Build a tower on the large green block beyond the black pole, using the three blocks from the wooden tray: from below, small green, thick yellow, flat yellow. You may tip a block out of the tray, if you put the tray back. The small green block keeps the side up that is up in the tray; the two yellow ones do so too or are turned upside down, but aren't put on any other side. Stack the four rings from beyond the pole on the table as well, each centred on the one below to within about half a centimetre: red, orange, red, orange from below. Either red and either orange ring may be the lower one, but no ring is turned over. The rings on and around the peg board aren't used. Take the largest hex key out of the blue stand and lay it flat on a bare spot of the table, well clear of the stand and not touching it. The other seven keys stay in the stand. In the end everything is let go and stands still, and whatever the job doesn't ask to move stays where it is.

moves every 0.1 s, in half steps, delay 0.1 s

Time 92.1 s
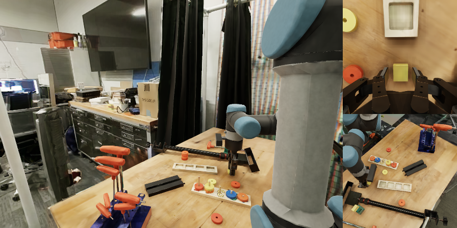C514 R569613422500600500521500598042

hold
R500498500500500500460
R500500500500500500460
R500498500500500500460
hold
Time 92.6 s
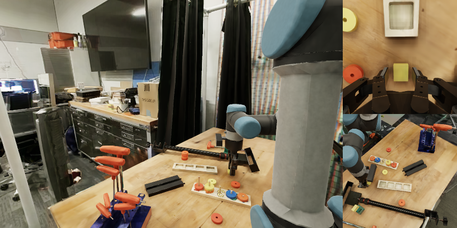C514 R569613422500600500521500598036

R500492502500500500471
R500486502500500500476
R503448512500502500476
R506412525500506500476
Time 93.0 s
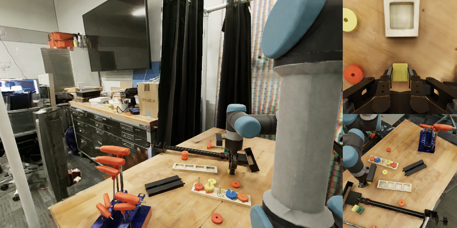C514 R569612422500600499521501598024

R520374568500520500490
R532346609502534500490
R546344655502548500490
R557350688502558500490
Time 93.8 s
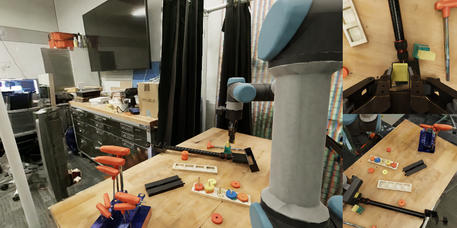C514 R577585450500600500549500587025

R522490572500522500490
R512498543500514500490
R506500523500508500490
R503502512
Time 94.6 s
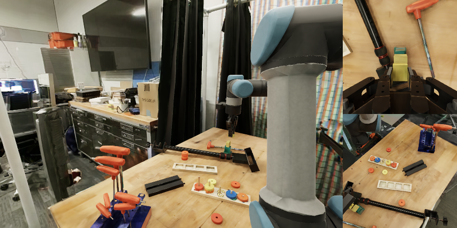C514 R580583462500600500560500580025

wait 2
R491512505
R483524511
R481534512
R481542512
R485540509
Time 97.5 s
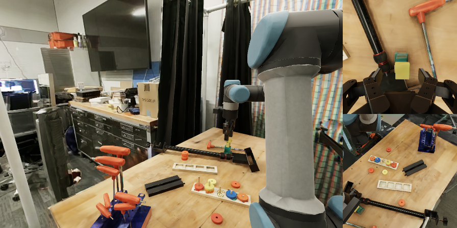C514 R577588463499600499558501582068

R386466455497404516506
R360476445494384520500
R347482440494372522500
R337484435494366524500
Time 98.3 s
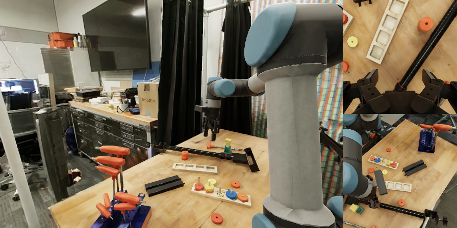C514 R545584449489599487469510595077

R333530433494360526500
R335560433494362524500
R353582440494376522500
R368596446494390520500
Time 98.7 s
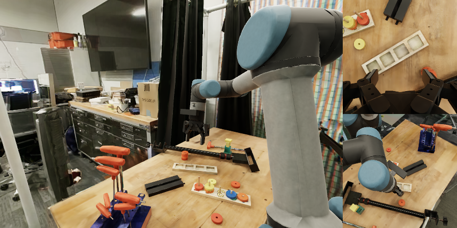C514 R525587441490597477421506561077

R397586461497416516500
R422570471497436512500
R449546483499460508500
R470526493499476506500
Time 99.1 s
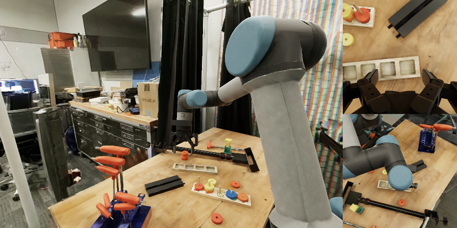C514 R512598435494596471404502527077

R484512501502488504500
R492502503502494502500
R495498506
R495498506
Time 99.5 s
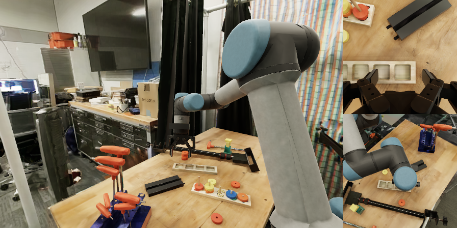C514 R509601434494595471402500520077

R497498506
R498498504
R500498504
hold
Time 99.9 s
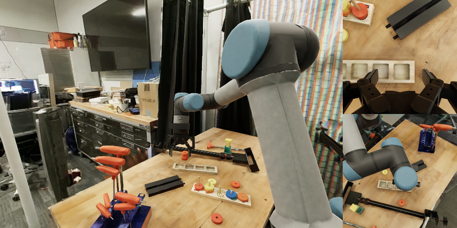C514 R509600434494596471402500519077

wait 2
R498524500
R496550502
R496566502
R498578500
R498570496
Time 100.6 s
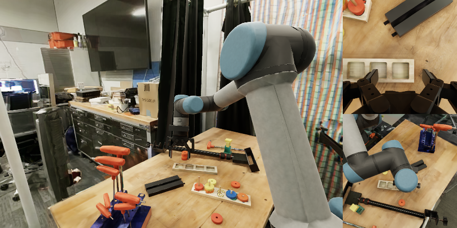C514 R508604435494596472402499519077

R500558496
R501540494
R501526494
R501516494
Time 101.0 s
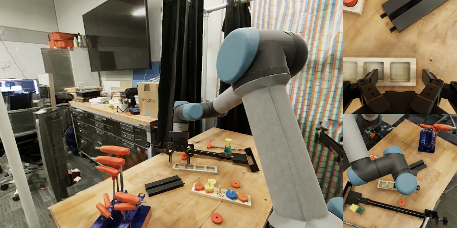C514 R508611435494596472402499519077

R501510494
R501506494
R500504496
hold
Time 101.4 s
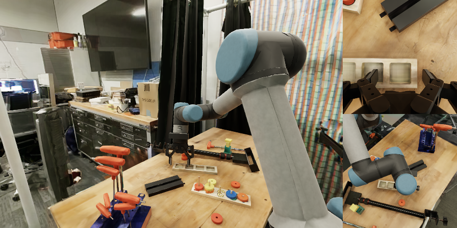C514 R508613435494596471402500519077

hold
hold
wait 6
R500498502500500500460
R500498502500500500460
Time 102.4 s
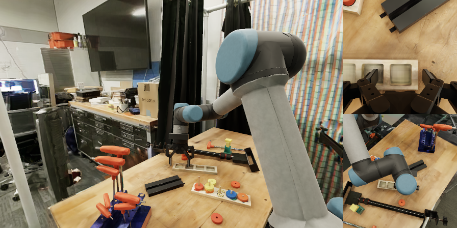C514 R508613434494596471402500519077

R500498502500500500460
hold
R500496500500500500460
R502490500500500500460
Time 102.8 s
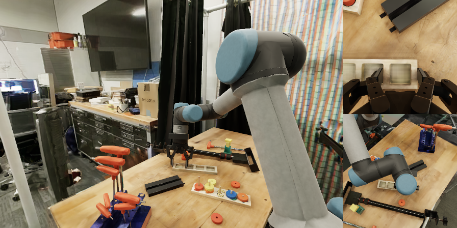C514 R508613435494596471402500519058

R502458498500502500460
R503424494500502500460
R505386464500516500490
R508356434500528500490
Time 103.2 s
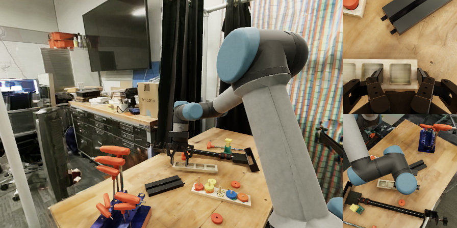C514 R508609434494595471402500520058

R513358381502552500490
R517370335500572500490
R522408297500588500490
R525442273500598500490
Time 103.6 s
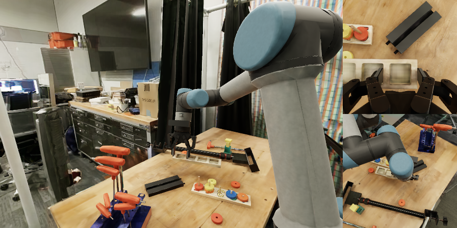C514 R510593423489596472407500537058

R526468261500604500490
R526486257500606500490
R525510267500602500490
R524528277500596500490
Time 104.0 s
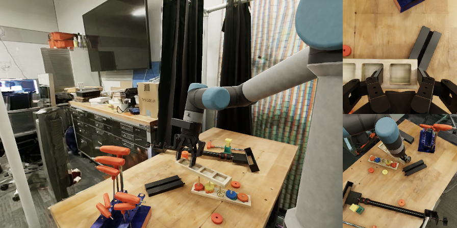C514 R512587395479596479430500572058

R521564313500582500490
R518596343500568502490
R512614389500548502490
R509624424500532502490
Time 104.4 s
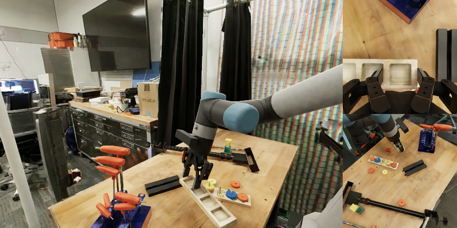C514 R515593372473596488460500592058

R506614454500518500490
R504602474500510500490
R503578484
R503560490
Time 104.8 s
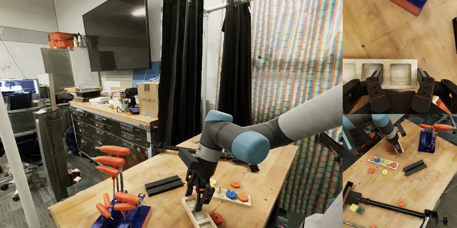C514 R515606366472596491469500595058

R503538492
R503524494
R502514496
R502510496
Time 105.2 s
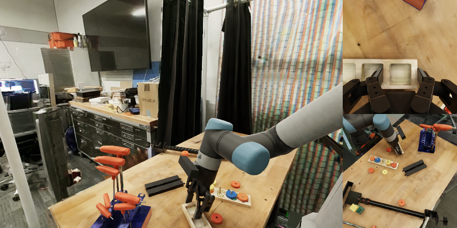C514 R515611365472595491470500595058

R502506496
R502506496
R502504496
R502504498
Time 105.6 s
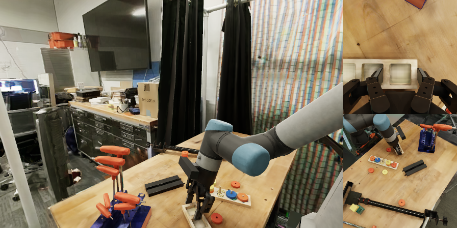C514 R515612365472596491470500595058

hold
hold
hold
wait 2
R500498500500500500519
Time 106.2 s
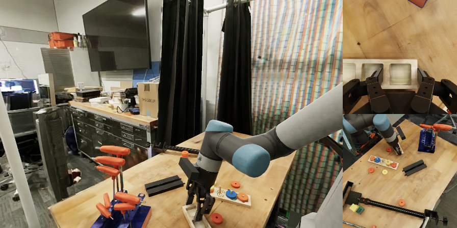C514 R516612365472596491470500595058

R500500500500500500519
R500484500500500500519
R500468500500500500519
R501424506500500500515
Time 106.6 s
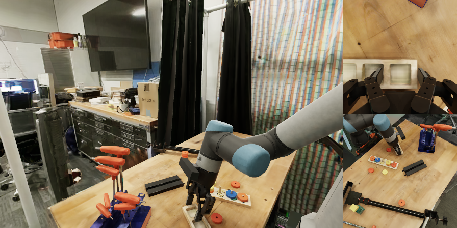C514 R516612364472596491470501595069

R503382514
R510352545
R519334574
R523354580
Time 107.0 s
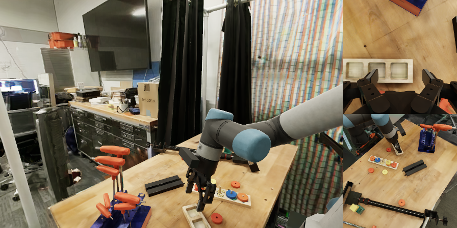C514 R516601366472596490470501595077

R523378578
R517416556
R511448537
R506470521
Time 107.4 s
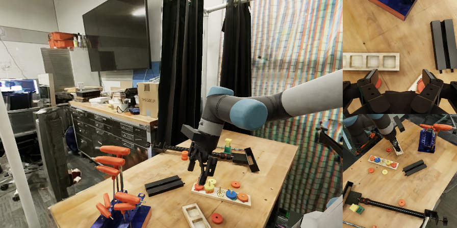C514 R519586375472596490470501595077

R503482512
R501490506
R500492504
R500494504
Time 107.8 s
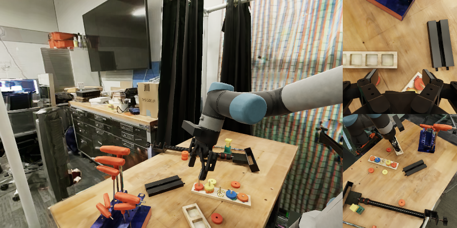C514 R519584377472596490470501595077

R498496502
hold
hold
hold
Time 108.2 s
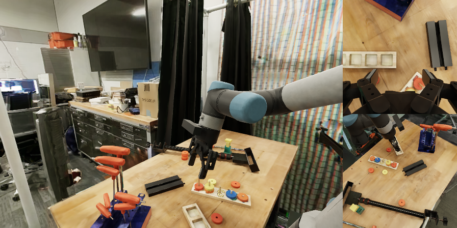C514 R519583377472596491470500595077

hold
hold
hold
hold
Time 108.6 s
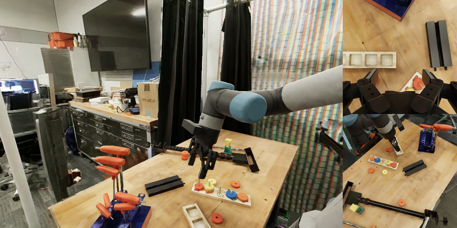C514 R519583377472596491470500595077

hold
hold
hold
hold
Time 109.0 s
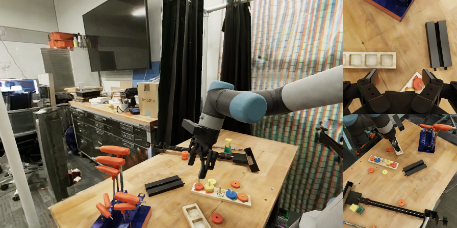C514 R519583377472596491470500595077

hold
hold
hold
hold
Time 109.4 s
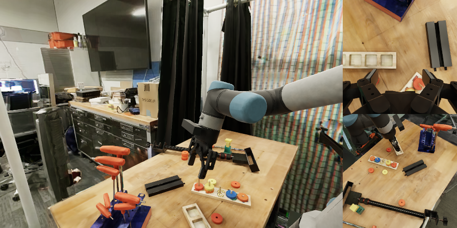C514 R519583377472596491470500595077

done
